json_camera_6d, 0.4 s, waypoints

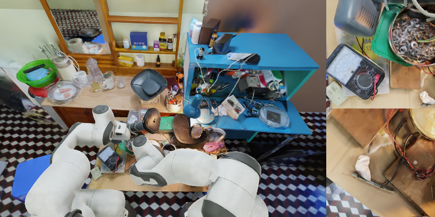R -93 350 950, 6 70 71, 78 -48 41, 46. L -286 185 930, -3 65 76, 100 4 0, 78. Camera 1149, 2 -63 -78
{"right": {"position": [-0.093, 0.350, 0.950], "rotation": [-0.627, -0.529, 0.571, 0.776, -0.481, 0.407], "gripper": 0.046}, "left": {"position": [-0.286, 0.185, 0.930], "rotation": [0.032, -0.760, 0.649, 0.999, 0.043, 0.000], "gripper": 0.078}}

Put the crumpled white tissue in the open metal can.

{"right": {"position": [-0.120, 0.374, 0.974], "rotation": [-0.656, -0.492, 0.572, 0.751, -0.503, 0.427], "gripper": 0.046}, "left": {"position": [-0.286, 0.185, 0.930], "rotation": [0.032, -0.760, 0.649, 0.999, 0.043, 0.000], "gripper": 0.078}}
